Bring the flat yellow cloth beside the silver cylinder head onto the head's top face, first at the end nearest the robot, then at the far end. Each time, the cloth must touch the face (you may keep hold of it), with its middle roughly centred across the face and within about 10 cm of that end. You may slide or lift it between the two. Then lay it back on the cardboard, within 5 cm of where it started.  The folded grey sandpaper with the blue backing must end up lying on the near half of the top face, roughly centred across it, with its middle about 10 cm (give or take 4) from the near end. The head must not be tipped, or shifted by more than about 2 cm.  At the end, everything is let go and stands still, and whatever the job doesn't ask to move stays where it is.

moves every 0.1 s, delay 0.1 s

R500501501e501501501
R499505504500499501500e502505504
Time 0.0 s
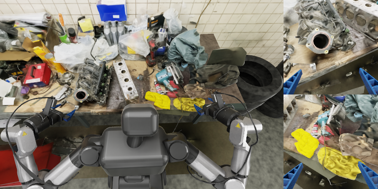C559 R586700358468557576592498540101e596698255 L382703352531556577593499463102e374703252

R496511508500498503500e504509508
R493515513500496504500e506513513
R490519517500494504500e508517518
R486522521499493505500e510519522
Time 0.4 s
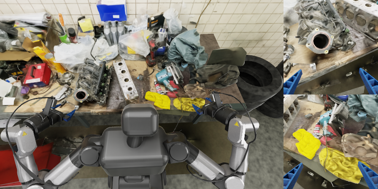C559 R584705362463556574590502543101e598702258 L382703352531556577593499463102e374703252

R481525524499492505500e510521526
R476527526499491504500e509521529
R471527528499489503500e508521533
R465527529499488502500e508519537
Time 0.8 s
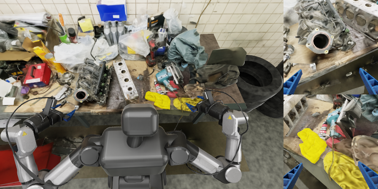C559 R576716371452556568584507553101e601710269 L382703352531556577593499463102e374703252

R461526528498487501500e507517539
R458525526498486500500e505514540
R458524524499486498500e504511540
R458522522499486497500e502508539
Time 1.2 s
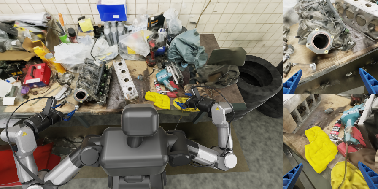C559 R561727381441557557574509567101e603716284 L382703352531556577593499463102e374703252

R459520519499487495500e501505538
R462518516499487494500e500502536
R465517512500488494500e499500533
R471515510500490494500e499498528
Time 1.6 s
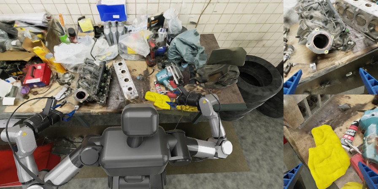C559 R545736387436562545561506579101e602718298 L382703352531556577593499463102e374703252

R476513508500491494500e499497524
R481510506500493494500e499497521
R487507505500495496500e499498515
R492503502500497497500e499498509
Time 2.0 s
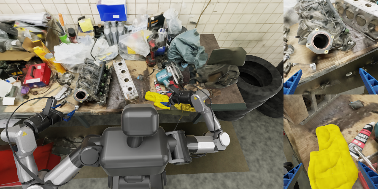C559 R536741390436567538552501585101e601718307 L382703352531556577593499463102e374703252

R498502501e500499503
hold
hold
hold
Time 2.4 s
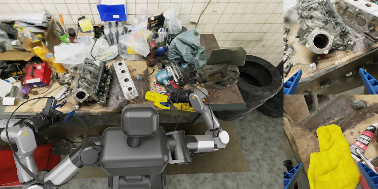C559 R535742390437568537551500586101e601717309 L382703352531556577593499463102e374703252

hold
R494506504
R489511508
R483520511
R481528513e494507509
R486528507e496507503
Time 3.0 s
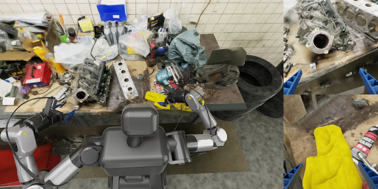C559 R530748394438569537551499586101e599719311 L382703352531556577593499463102e374703252

R495525502
R499518501
R500515500
R501512500
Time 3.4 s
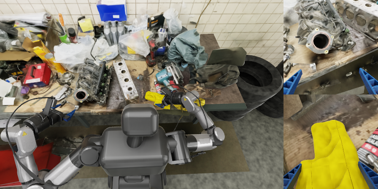C559 R527756395437568537550499586101e598722312 L382703352531556577593499463102e374703252

R501513500
R501508500499500501460
R501505499499500501460
R501503499499501500460
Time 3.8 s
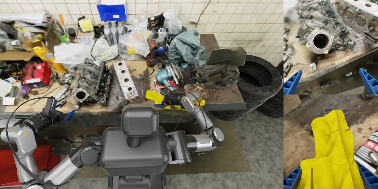C559 R527759395437568537550500587081e597724311 L382703352531556577593499463102e374703252

R501503499499501500460
R500503498499500500460
R500503497499500500460
R500503497499500500460
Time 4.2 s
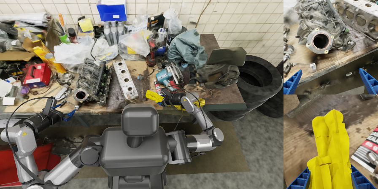C559 R528759395437568538551499586058e597724311 L382703352531556577593499463102e374703252

R500504497499500500460
R500504498
R500504497
R500504497
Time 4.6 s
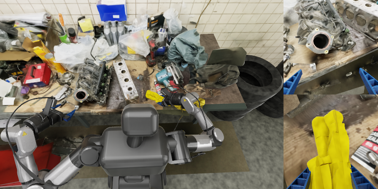C559 R528759395437568538551499586058e597724311 L382703352531556577593499463102e374703252

R500504497
R500504497
R500504497
R500504497
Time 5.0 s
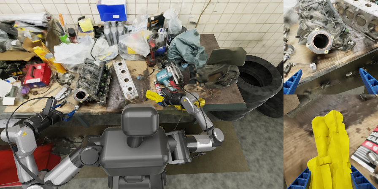C559 R528759395437568538551499586057e597724310 L382703352531556577593499463102e374703252

R500504497
R500504497
R500504497
R500497497
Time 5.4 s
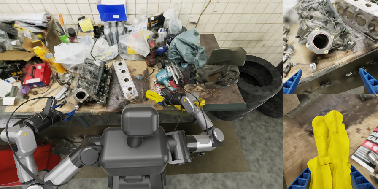C559 R528759395437568538551499586057e597724310 L382703352531556577593499463102e374703252

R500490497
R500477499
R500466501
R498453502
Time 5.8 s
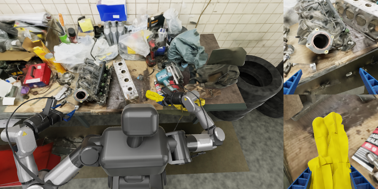C559 R528755394437569536551501586055e598722311 L382703352531556577593499463102e374703252

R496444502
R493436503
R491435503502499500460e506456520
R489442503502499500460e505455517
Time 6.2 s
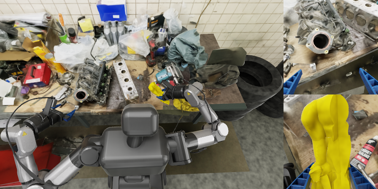C559 R525731394437568536550501586053e600710319 L382703352531556577593499463102e374703252

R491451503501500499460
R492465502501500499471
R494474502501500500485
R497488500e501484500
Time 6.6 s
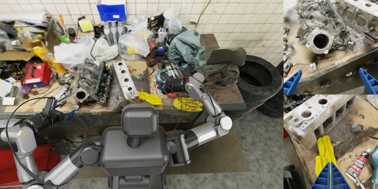C559 R522714394437568537550500587001e601697324 L382703352531556577593499463102e374703252

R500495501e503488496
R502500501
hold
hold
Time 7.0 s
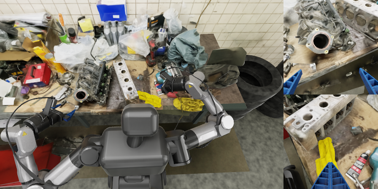C559 R521712395437568537550500587000e601694324 L382703352531556577593499463102e374703252

hold
R498509500500499500515
R496519500500498500515
R493532498499496500537
R491538497499494500527
R490541497499494500540e499517497
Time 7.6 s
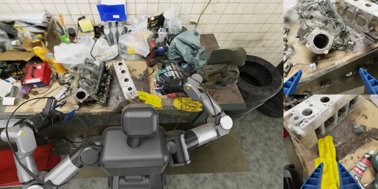C559 R520720395435568535547499588032e601698324 L382703352531556577593499463102e374703252

R490541497499494500527e498518497
R491541497499495500539
R491539497499495501526
R493531498499496501526
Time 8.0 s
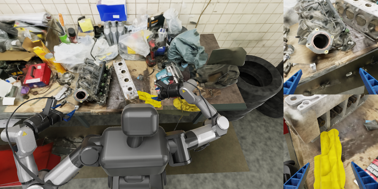C559 R516736394433568529539499592081e600705323 L382703352531556577593499463102e374703252

R495524499499497500513
R497512500500499500507
R499504499
hold
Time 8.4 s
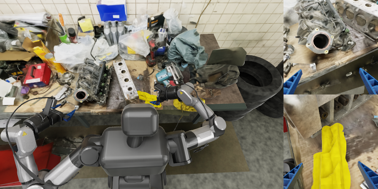C559 R514744394432568527536500593100e598710323 L382703352531556577593499463102e374703252

hold
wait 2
R495508503
R490517505
R488528504
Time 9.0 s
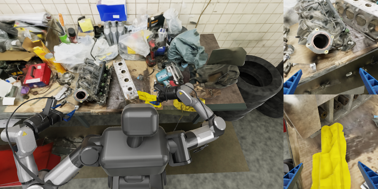C559 R513746394432568527536499593100e598711323 L382703352531556577593499463102e374703252

R490533504
R495528501
R498520499
R500514500
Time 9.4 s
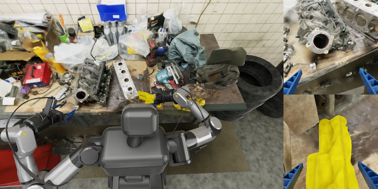C559 R510756395432568527536499593100e595717324 L382703352531556577593499463102e374703252

R500514499
R500508499499500500460
R500504499499500500460
R500501500500500500460
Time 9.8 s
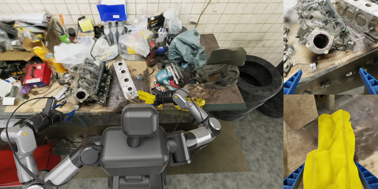C559 R510760395432568527536500593077e595718323 L382703352531556577593499463102e374703252

R499501500500500500460
R499501500500499500460
R500503499499499500460
R501504499499500500460
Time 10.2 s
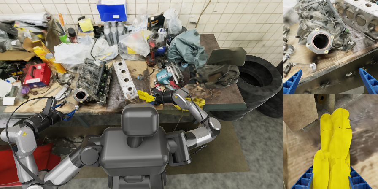C559 R510759396432568527536499593049e595718323 L382703352531556577593499463102e374703252

R501503499499500500460
R501503499
R501503499
R501503499
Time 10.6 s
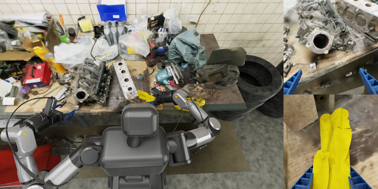C559 R510759396431567527536500593048e595718323 L382703352531556577593499463102e374703252

R501503499
R501503499
R501503499
R501503499
R501503499
R502498498
R503493498
R509490496
R513488495
R514492495
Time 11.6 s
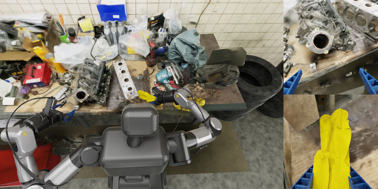C559 R512757395431568526536501593048e596717323 L382703352531556577593499463102e374703252

R512494495
R507496497
R503498499
hold
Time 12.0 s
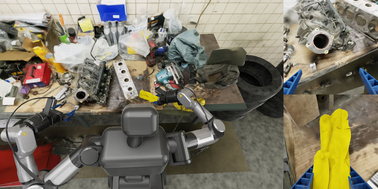C559 R516755393432568526536501593048e598714320 L382703352531556577593499463102e374703252

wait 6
R500488500500503500490
R501476499501505500490
R503458500502509500490
R505446500501512501490
